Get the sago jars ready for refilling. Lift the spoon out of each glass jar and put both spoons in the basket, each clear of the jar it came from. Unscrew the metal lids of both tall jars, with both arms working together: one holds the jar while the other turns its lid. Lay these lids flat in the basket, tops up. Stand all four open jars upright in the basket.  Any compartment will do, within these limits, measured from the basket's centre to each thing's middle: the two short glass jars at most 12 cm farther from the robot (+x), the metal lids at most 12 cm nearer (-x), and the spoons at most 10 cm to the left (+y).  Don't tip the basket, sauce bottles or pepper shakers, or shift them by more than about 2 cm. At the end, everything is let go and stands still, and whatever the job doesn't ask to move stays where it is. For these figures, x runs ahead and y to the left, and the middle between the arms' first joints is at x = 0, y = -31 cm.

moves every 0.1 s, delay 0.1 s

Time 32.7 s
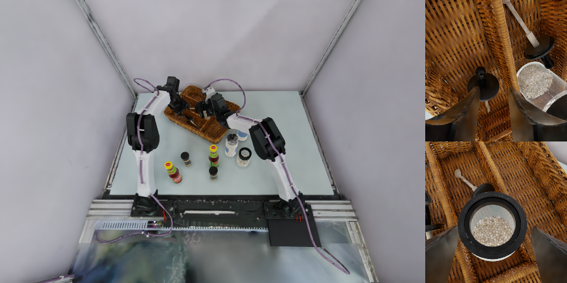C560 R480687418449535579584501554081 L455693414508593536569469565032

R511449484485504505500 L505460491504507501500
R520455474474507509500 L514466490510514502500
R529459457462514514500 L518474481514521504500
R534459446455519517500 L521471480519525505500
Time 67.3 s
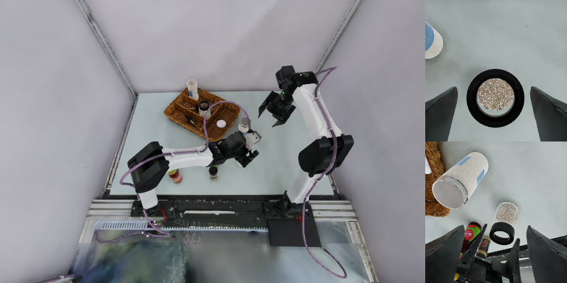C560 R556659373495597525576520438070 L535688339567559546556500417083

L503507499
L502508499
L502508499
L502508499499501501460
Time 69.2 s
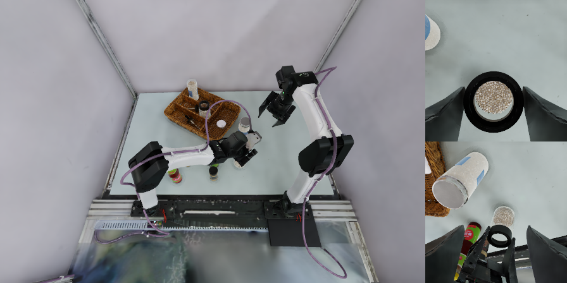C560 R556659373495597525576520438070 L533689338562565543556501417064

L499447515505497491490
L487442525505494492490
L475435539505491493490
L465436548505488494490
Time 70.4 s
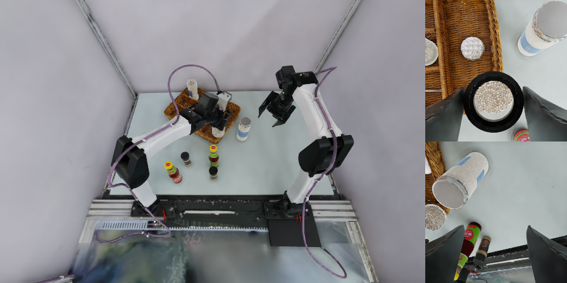C560 R556659373495597525576520438070 L502666378543562565583501444064

L480494529503493497490
L493499515503497497490
L504498506504500497490
L507499504504501496490
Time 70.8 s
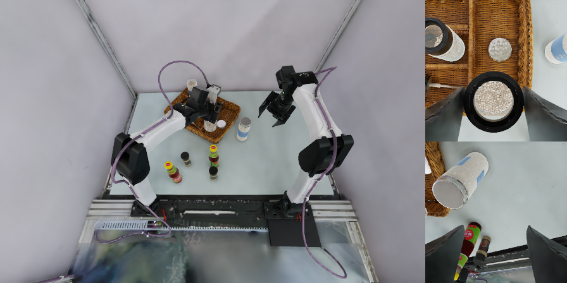C560 R556659373495597525576520438070 L495668384538563568587501451064

L506498504504501496490
L507494504504501496490
L507491505505501496490
L507490505505501496490
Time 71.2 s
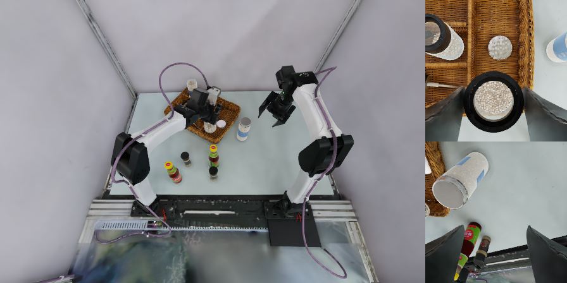C560 R556659373495597525576520438070 L495670384537563568587501451064

L507490505504501496490
L507491504504501496490
L506492503504501497490
L505493502503501498490
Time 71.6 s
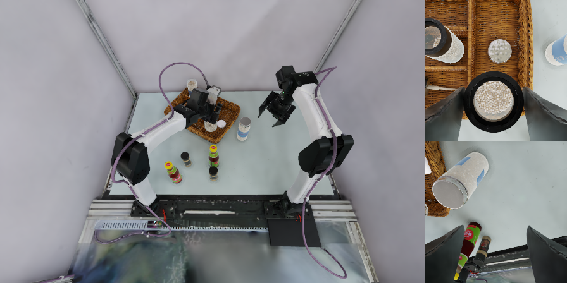C560 R556659373495597525576520438070 L496669385539561569587501450064

L503495501
L502496500
L501497500
L500497500
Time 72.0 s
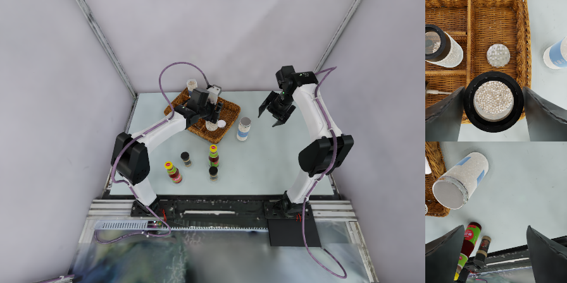C560 R556659374495597525576520438070 L497668385540560569586501450064

L500497500
L500498500
L500498500
L500498500
L500497500
L500498500
L500498500
L500498500
L500498500
L499498500
L499498500
L499498500
L499498500
L503500500501501498490
L506503499501502497490
L508512500501502497490
L508521500501502497490
L505533499
L502540498
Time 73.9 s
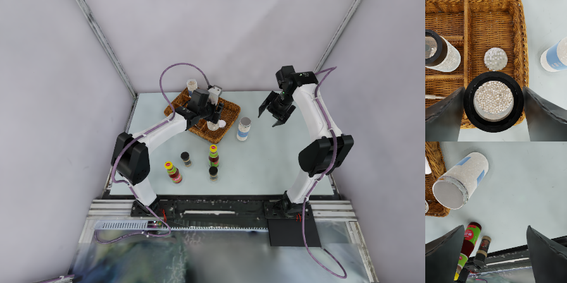C560 R556659374495597525576520438070 L498671385542558570586500448064

L500540499499500500490
L499538500498499501490
L499534502
L499532503
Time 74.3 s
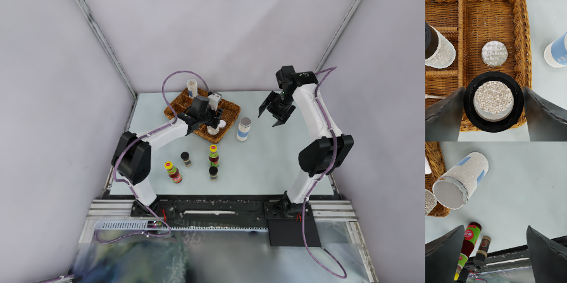C560 R556659374495597525576520438070 L498678384543558570585500448064

L498530502
L497528501
L497526501
L498525500
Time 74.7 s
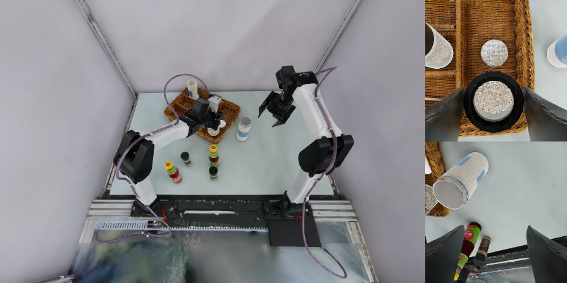C560 R556659374495597525576520438070 L498681384543558570585500448064

L498525500
L498525499497499502490
L497524499497499502490
L498522499497499502490
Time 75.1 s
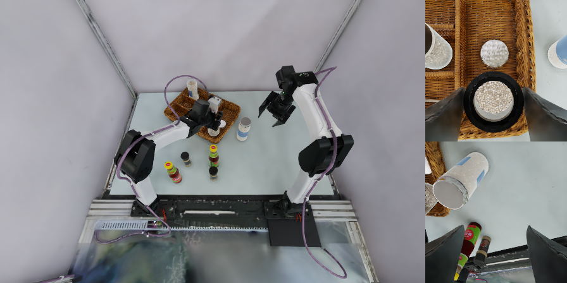C560 R556659374495597525576520438070 L498682385543557570585500448064

L497521499497499502490
L497521499497499502490
L496521499497499502490
L496519499497499502490
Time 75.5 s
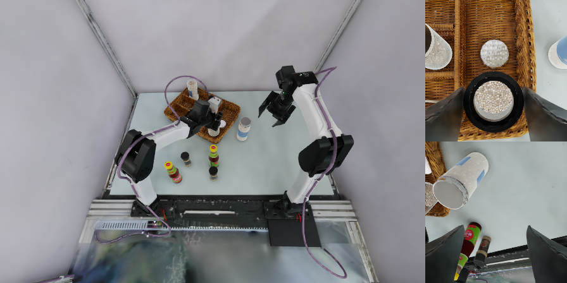C560 R556659374495597525576520438070 L498684385543558570585500448064

L497513498
L499504500
L500498501
hold
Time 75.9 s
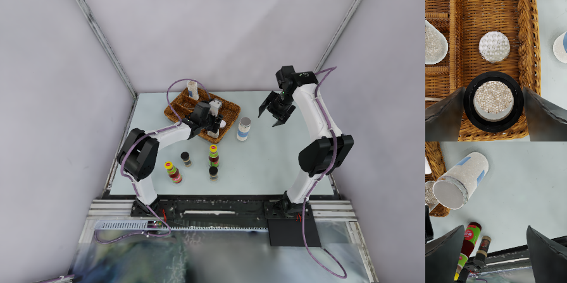C560 R556659374495597525576520438070 L498688384542560568585500448064

hold
hold
L500499500500500500519
L500499500500500500519
L500499500500500500518
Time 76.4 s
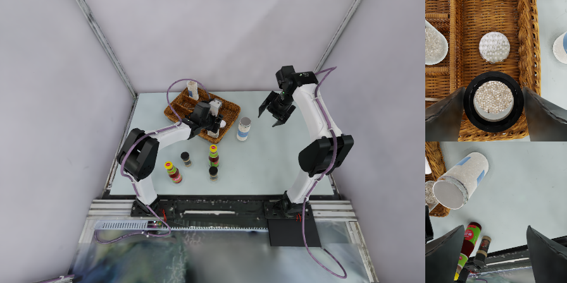C560 R556659374495597525576520438070 L498687385542558569585500448080

L498502498
L497504496
L497505496
L497504496
R503500499500501500500 L500490500500500500500
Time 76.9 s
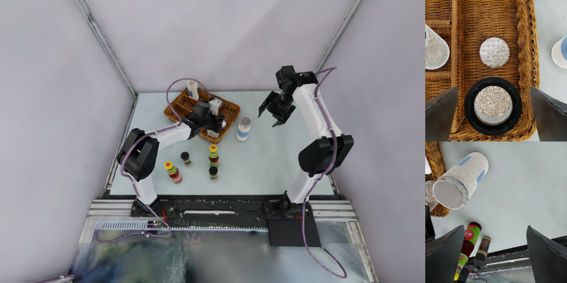C560 R556659374495597525576520438070 L498686385543558570585500448082

R505500499501502500500 L502474504503500498500
R508500499501503500500 L501468502503500498500
R509500498502503500500 L500465499501500499500
R509501495501503500500 L494460498500498500500
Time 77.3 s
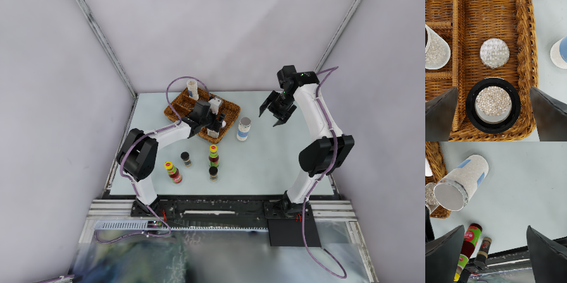C560 R558658374495596526575521437070 L498682385543557570585500448082

R510502492500503500500 L491458498499497501500
R510503491499503500505 L502459494506490499500
R511504490499504500505 L513462490512483497500
R511504489498503500507 L531475479518477494500
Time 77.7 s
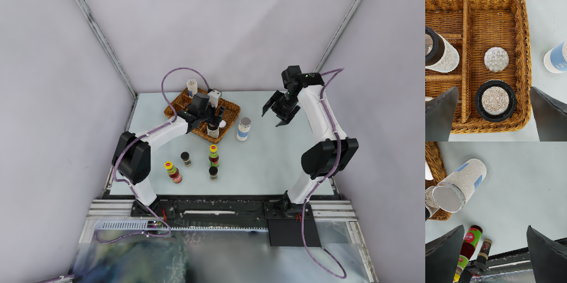C560 R561658373496596527573522435074 L499671385539554575588501453082

R511504488498503500500 L547485471521474491500
R511503488498503500505 L550494468525471487500
R511505487497503499500 L549493470529468482500
R511505487497503499505 L545502475530468480500
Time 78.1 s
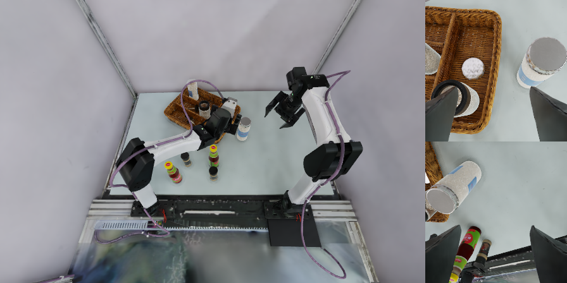C560 R565658371497596528571522433079 L517668372532538587593503464082

R510505486497503500500 L542510476530469479500
R510506485497503500500 L534530483525474485500
R510505486497503500500 L527546487520479490500
R508505488497503500500 L512537503513485495500
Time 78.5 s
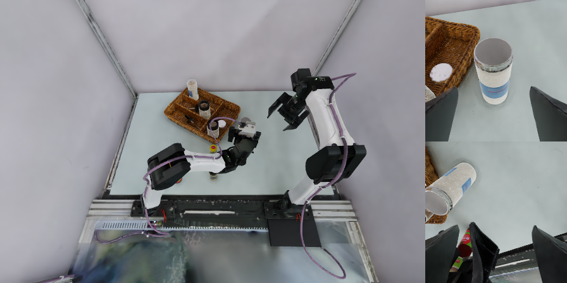C560 R568658368498596527568521430083 L537681361517509598599499483082

R507505489498502500500 L501520516508489496500
R505507490497502500500 L495498520505493496500
R504506490497501500500 L496489520504495495500
R502505493 L497496514502496497500
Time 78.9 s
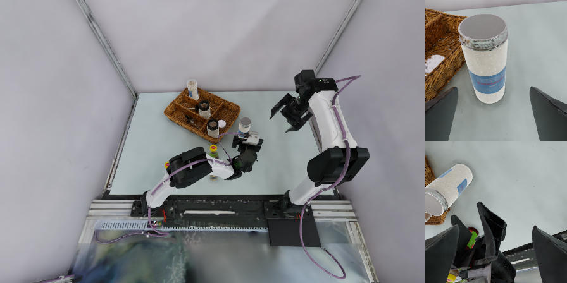C560 R570657367499596527567521429083 L539686365510503599599496490082

R501506494 L497504508
R501506494 L498507504
R501506494 L498508503
R501505495 L498508503
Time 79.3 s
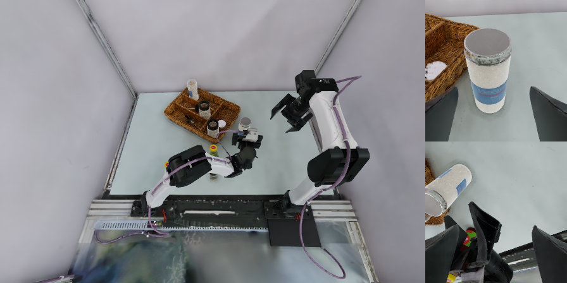C560 R570658366499597526566520428083 L538684366509502600599495491082

R500502496 L498508503
R500500498 L498508503
L498506503
L498502502
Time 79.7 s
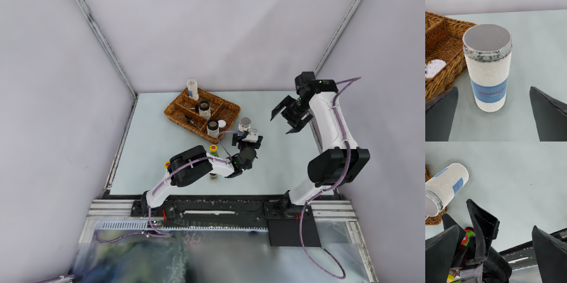C560 R570659366499597525566520428083 L538686366509502600600496492082

L499499501
L500498500
L500498500
hold
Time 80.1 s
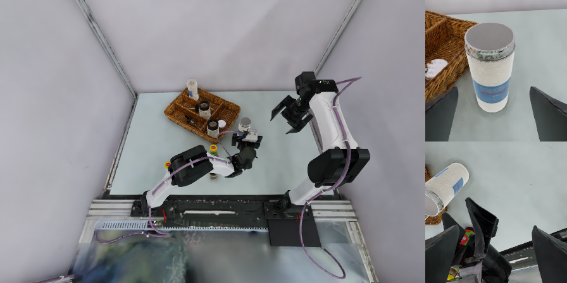C560 R570659366499597525566520428083 L538687367507502600600496493082

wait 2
L501501506500501501500
L501503513
L501505522
L502510529500500502500
L504513529
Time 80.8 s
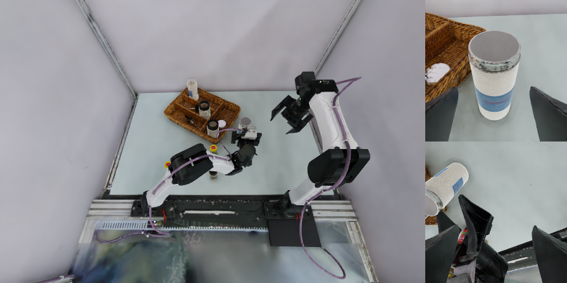C560 R570659365499597525567520428083 L537686372504501600600495496082

L506513527499502502500
L507511518499504502500
L508509512499504502500
L508508505498504502500
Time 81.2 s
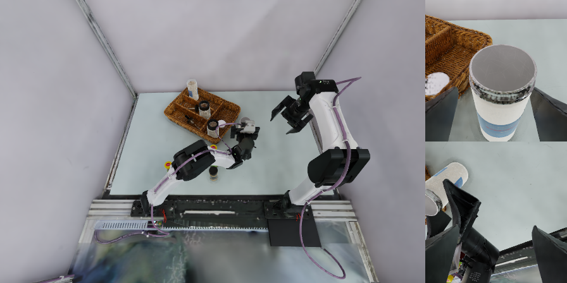C560 R570659365499597525567520428083 L537688380502501600600495498082

L508508501498504503500
L507508499498504503500
L506508499498504503500
L505508499498504502500
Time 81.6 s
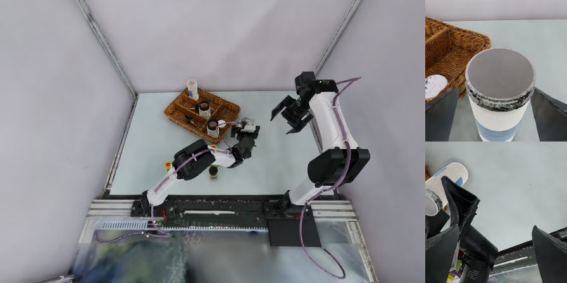C560 R570659365499597525567520428083 L537688381503501600600495497082

L505508499498504502500
L504507499499503502460
L503506499499502501460
L501504499499501501460
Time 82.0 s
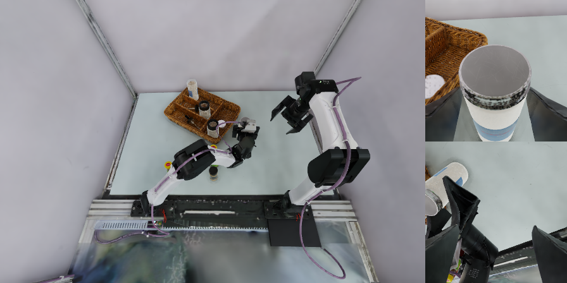C560 R570659365499597525567520428083 L538689381506502600600496494066

L500504499499500501460
L500504499499500501460
L500504499500500501460
R498500495498503501500 L499495499501500501490
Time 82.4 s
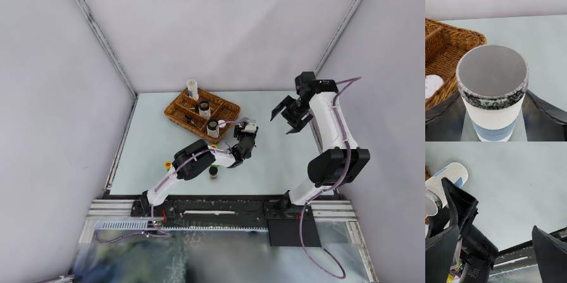C560 R570659365499597525567520428083 L538689381506502600600496494059

R497500490496506502500 L499486498503500502490
R494500487495508503500 L500474498504500500490
R493499486495509504500 L500462498506500499490
R491497486496510504500 L499454499505499499490
R489496485496511504500 L498447499505499498490
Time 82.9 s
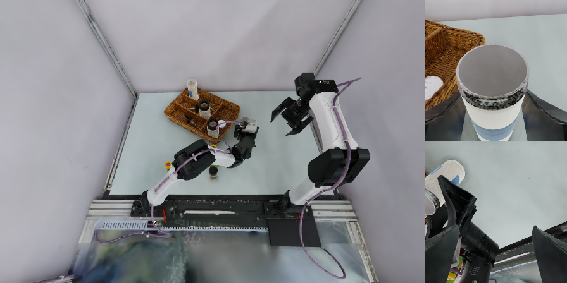C560 R570659363498598521563518424083 L539689381507502600600498493059

R488495483496512504500 L498448499505499497490
R488496482495513504500 L498448499505499496490
R488498481494513504500 L498449500506498493490
R489499481494513504500 L499449500506498492490
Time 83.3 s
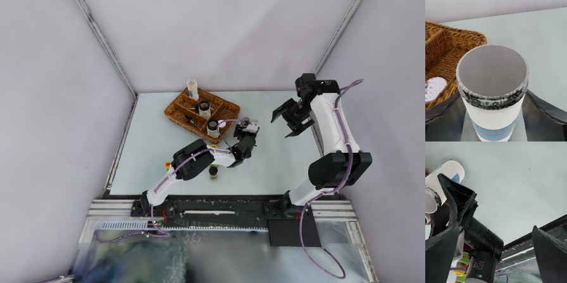C560 R569657360498598519553517417083 L538689380508504600600504492059

R490500481493513503500 L499449500507498491490
R490500481493513503500 L499449500507499491490
R490501481493513502500 L516457480506510489490
R491503481493513501500 L533467460504521487490
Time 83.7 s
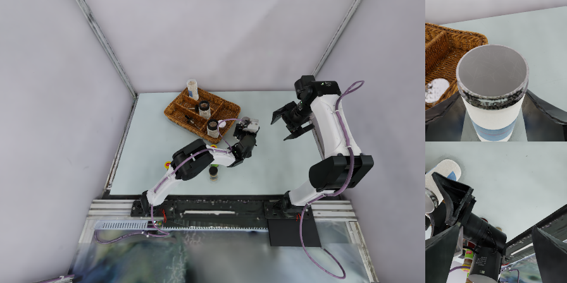C560 R568657356498599515545515412083 L538687380508503600600505492059

R492506480492512500500 L547484438501533489490
R493508481492511499500 L560504421499542493490
R493514483492509498500 L564515413497547495490
R494518484491508497500 L561513414497548495490
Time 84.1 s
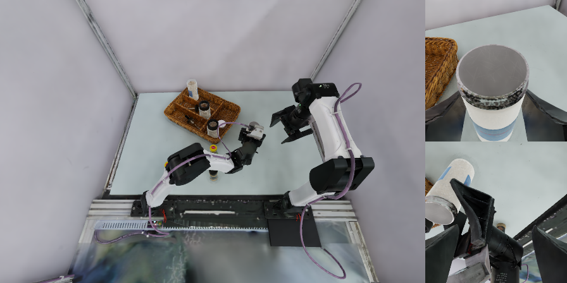C560 R566659352497600509535510407083 L550686360539504592592503461059

R494524485491506497500 L548502434498541493490
R495527488491505498500 L538490451500534492490
R497524492494504498500 L524493470500523493490
R498518497498503498500 L513494483500513493490
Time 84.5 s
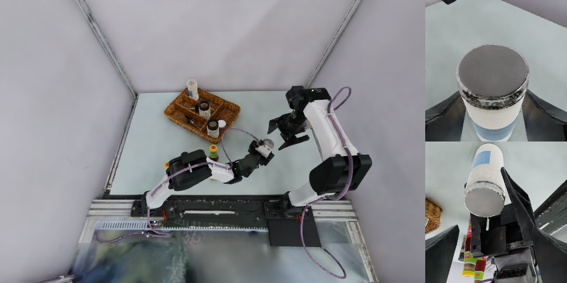C560 R565666347498600499532499405083 L561689343568507573573501432059

R498510501 L506494489500508493490
R498506501 L503493493500504493490
R498502500 L501493495500503493490
R498502499 L500493496500502494490
